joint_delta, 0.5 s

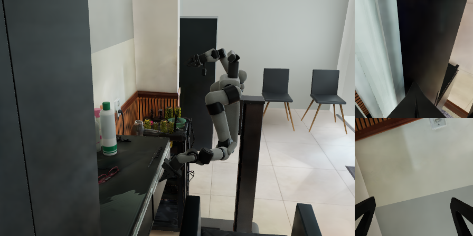R joints 35 67 127 -141 17 -50 -76, 278 -248 519, 93 1 -36, 10 96 28, 89. L joints 19 9 73 -115 -51 -57 -74, 309 533 112, 64 18 -75, -76 -1 -65, 0. Camera 54 1790 891, 13 -93 -34, -99 -14 0

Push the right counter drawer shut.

L489506493504496505502500
